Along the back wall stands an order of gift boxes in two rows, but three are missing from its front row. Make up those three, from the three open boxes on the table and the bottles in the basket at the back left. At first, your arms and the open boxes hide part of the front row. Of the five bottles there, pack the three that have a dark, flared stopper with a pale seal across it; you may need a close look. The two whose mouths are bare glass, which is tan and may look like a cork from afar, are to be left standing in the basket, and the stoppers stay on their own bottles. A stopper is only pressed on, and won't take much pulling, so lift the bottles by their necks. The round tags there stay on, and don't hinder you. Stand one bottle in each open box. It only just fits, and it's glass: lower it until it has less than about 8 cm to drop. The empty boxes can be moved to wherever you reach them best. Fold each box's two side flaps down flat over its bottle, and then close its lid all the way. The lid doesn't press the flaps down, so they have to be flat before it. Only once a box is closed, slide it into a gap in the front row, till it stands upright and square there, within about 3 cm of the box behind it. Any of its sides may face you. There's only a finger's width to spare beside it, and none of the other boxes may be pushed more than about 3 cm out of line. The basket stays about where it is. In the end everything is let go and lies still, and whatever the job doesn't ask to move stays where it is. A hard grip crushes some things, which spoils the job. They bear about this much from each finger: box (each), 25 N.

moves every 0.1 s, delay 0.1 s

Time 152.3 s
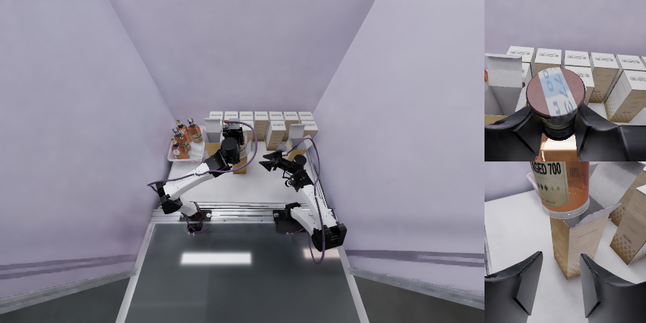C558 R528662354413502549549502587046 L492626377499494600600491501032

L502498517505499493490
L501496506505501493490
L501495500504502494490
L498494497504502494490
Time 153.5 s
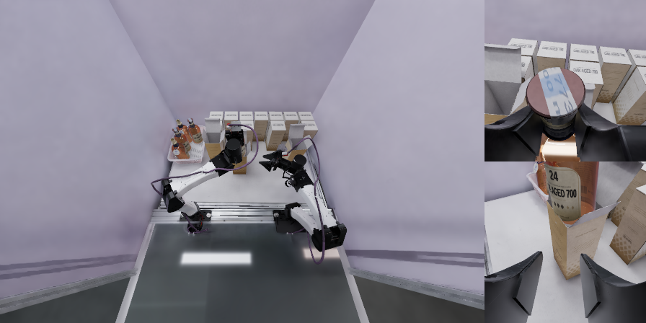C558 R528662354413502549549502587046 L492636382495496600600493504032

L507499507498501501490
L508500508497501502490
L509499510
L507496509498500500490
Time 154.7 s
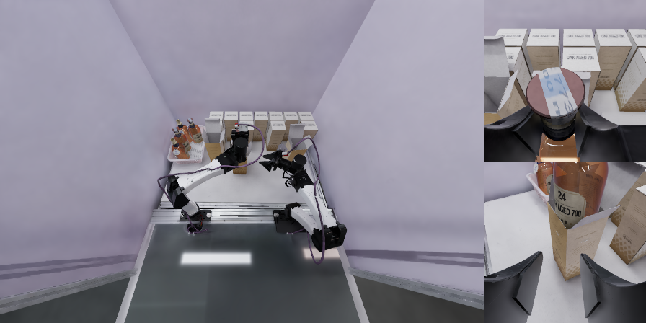C558 R528662354413502549549502587046 L498644386500504600600501500032

L494482503503497497490
L494482503503496497490
L494483503503497497490
L495486502502497497490
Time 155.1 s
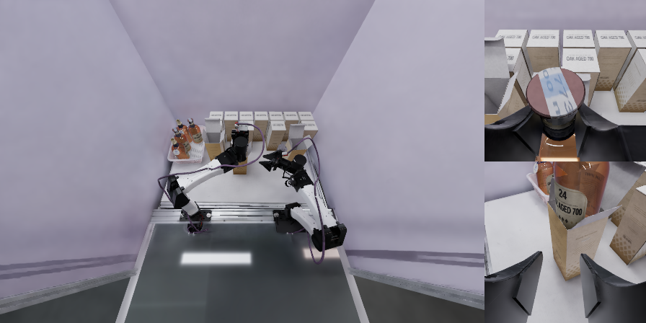C558 R528662354413502549549502587046 L498643386499503600600500501032

L495492501501497499490
L496498500
L498503500
L500505500
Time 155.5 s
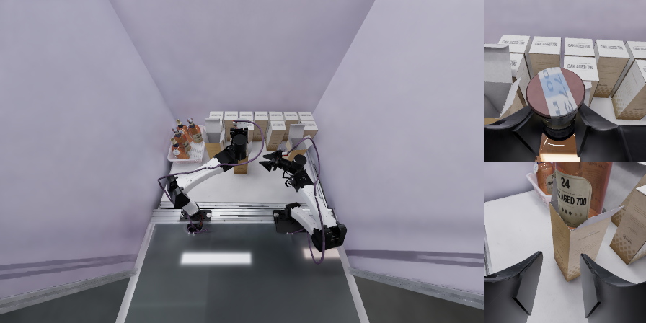C558 R528662354413502549549502587046 L497639386497501600600497503032

L501504500
L501504500
L501503500
L501502500
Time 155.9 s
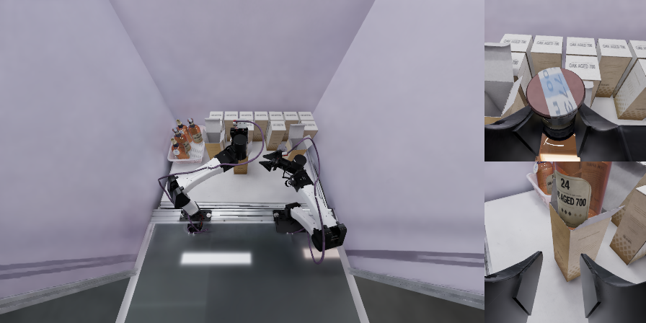C558 R528662354413502549549502587046 L497639387496502600600497504032

L501502500
L501502500
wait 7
L501509500502501498490
L502515500503500496490
L502527500503500496490
L500531499503500496490
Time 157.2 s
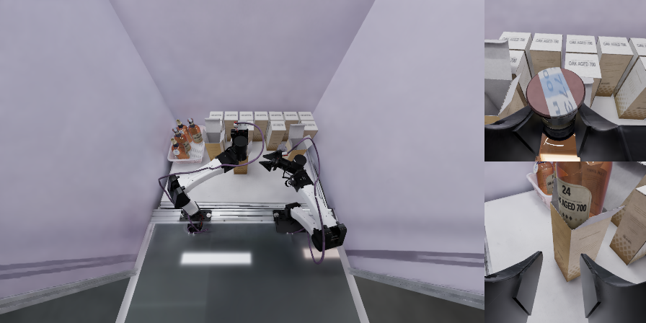C558 R528662354413501549549502587046 L497644387496502600600498504032

L499528498504500495490
L499524497505501493490
L499520496505501492490
L499519496506501492490
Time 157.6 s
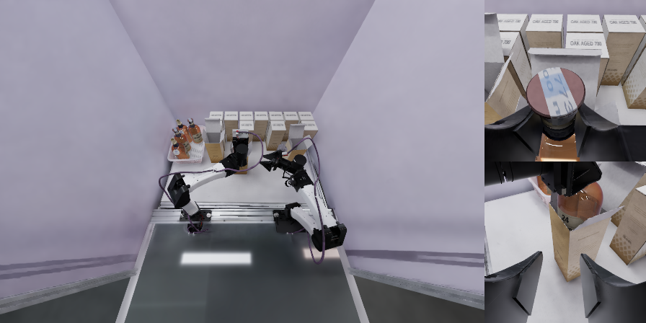C558 R528662354413501549549502587046 L498659387496504600600501504032

L499520496505500492490
L499523496505500493490
L500526497503500495490
L501530497502500498490
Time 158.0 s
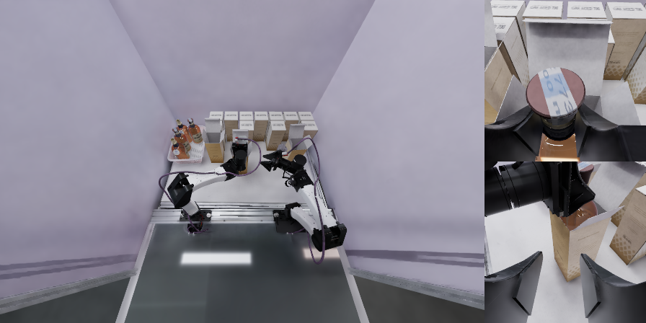C558 R528662354413501549549502587046 L497669386497503600600500503032

L502522498
L502512498
L501502498502500497526
L501499498502500497526
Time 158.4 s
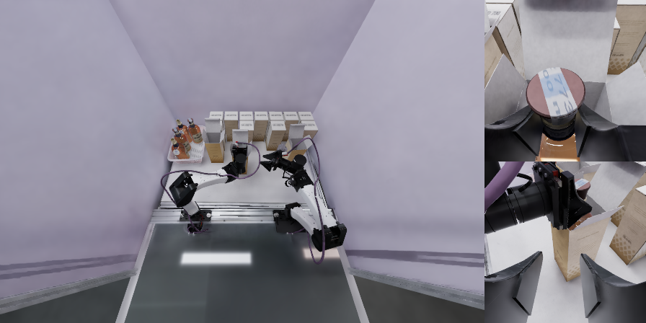C558 R528662354413501549549502587046 L497675386497503600600500503032

L501500498501500497525
L499521496495500507500
L500545498488500516500
L501554500486500519500
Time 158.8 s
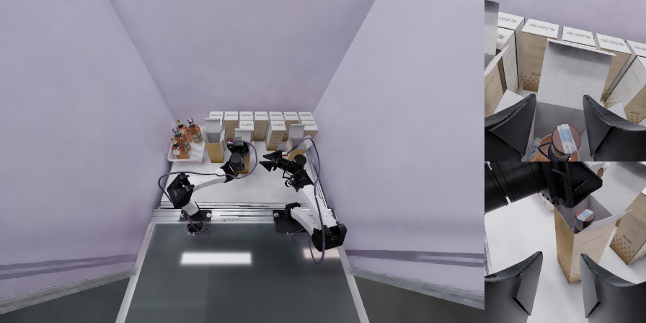C558 R528662354413501549549502587046 L496661386495490599598480503057

L501553500486500519500
L491539498486502519486
L480517495487504517486
L478500494489505513489
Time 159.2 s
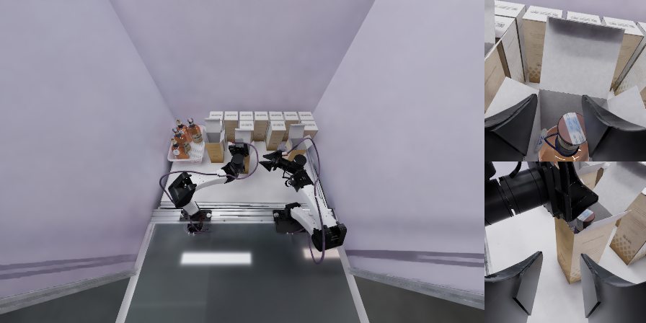C558 R528662354413501549549502587046 L496670386496497600599490504049

R499504511499506497493 L473487493490512508489
R498507522497512494493 L473489493489518506490
R498511533494519491480 L474498493487524508484
R498516538491523489485 L478508492485528509490
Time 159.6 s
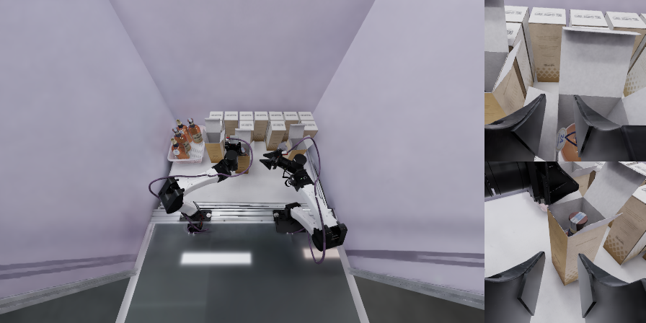C558 R528660357416501554554499584038 L488663386504501600600494496033

R501526543487526488475 L484515490484531511484
R504529544486528487485 L488519488483533511490
R506528541486528488479 L489520485482533511486
R507521535488526489488 L489518483483534511492
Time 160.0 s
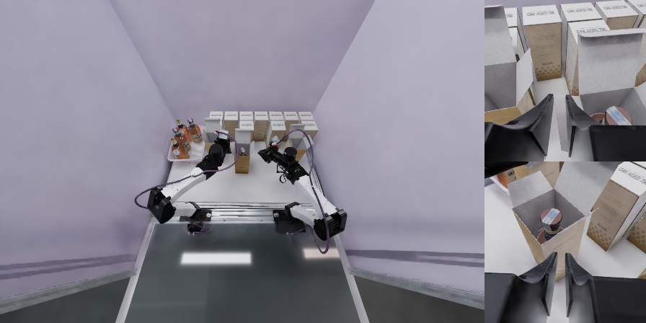C558 R526665370429516569570501571009 L479661387525509596597497475015

R508514522492519492495 L489516479485532510486
R508512512494513495500 L490509477488529509491
R507511502495507497500 L493503475491525507500
R502508498496504499500 L498499477494520505500
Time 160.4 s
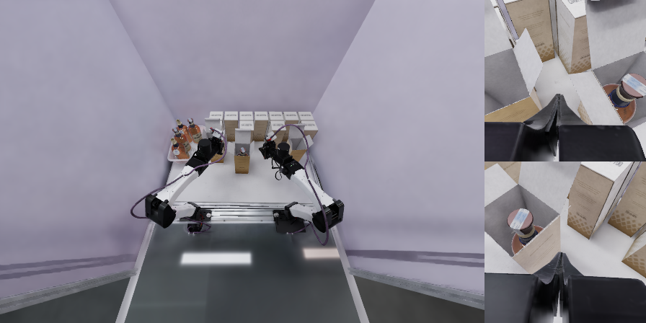C558 R528668378444525579581499558000 L472667386544524586589499454000

R500506497496502500500 L499498478496514503500
R499505497497501500500 L498499480498510502500
R498504497 L495499482498507502500
R498503497 L492502483498505502500
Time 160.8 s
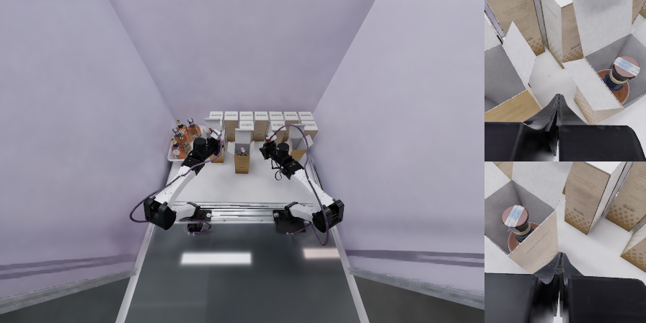C558 R528669378446527580583499556000 L472667383554526580583499445000

R498501498 L491509484497504502500
L492514484496503503500
L493513486496503503500
L495508488497503502500
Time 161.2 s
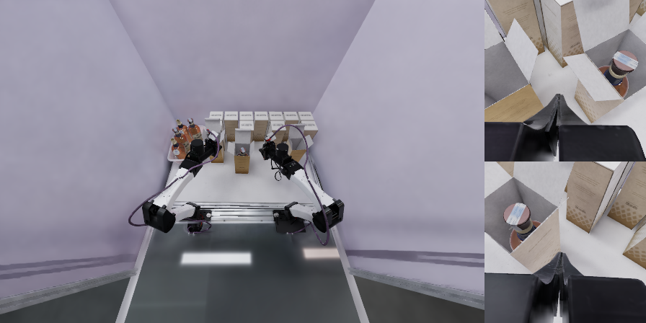C558 R528670377446528579583500556000 L470668381555526579582500443000

L496505490497502502500
L496505491497502502500
L497504491497502502500
L497504491497502502500
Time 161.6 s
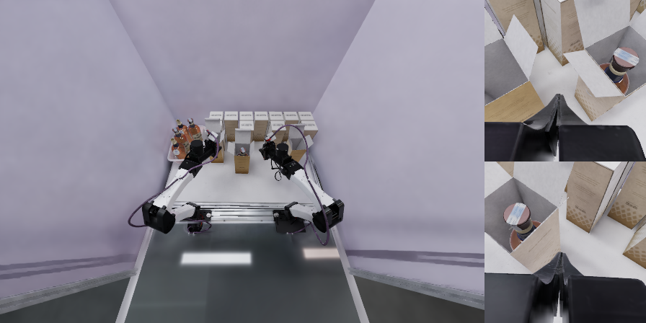C558 R528670377446528579583500556000 L469669380555526579582500443000

L497504491497502502500
L498504493498501501500
L499504496
L500503499
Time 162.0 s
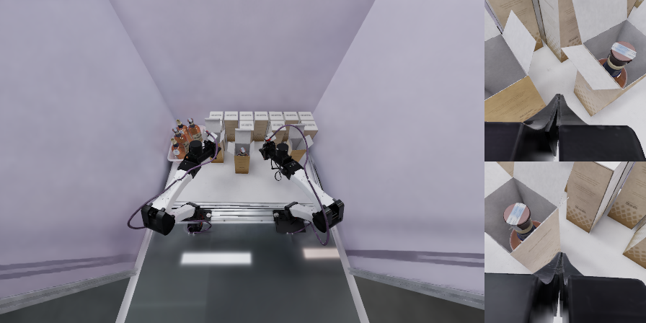C558 R528670377446528579583500556000 L468669378556528578581500442000

L500503501
L500502501
hold
hold
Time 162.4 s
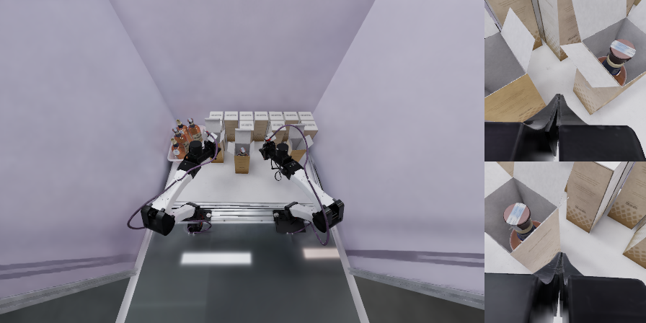C558 R528670377446528579583500556000 L468669378556529578581500441000

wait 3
R503510503 L504510506500500500500
R506520507500501500500 L507520510500501500500
R510532510500502500500 L510530515
R512543512499503500500 L513532518501502500500
R499537512 L522520516503502499500
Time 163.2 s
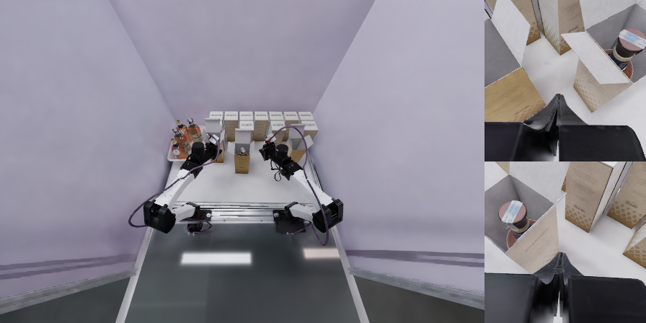C558 R529674378447528580583500555000 L469678380556532576581499442000

R482525510 L530508514505502498500
R472499508 L535482509506501498500
R470480505 L534465506506500498500
R471464505502503501500 L533451506505497498500
